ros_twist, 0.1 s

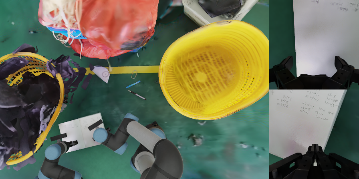R 190 -31 34, 0 13 -99, 0 -99 -13, 1. L 253 196 16, 0 1 -100, -29 -96 -1, 85. Camera 194 -284 1460, 9 -6 -99, -54 -84 0

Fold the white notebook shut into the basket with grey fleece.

right_twist: {linear: {x: 0.000, y: 0.000, z: 0.000}, angular: {x: 0.00, y: 0.00, z: 0.00}}
right_gripper: {position: 0.000}
left_twist: {linear: {x: 0.000, y: 0.000, z: 0.000}, angular: {x: 0.00, y: 0.00, z: 0.00}}
left_gripper: {position: 0.085}
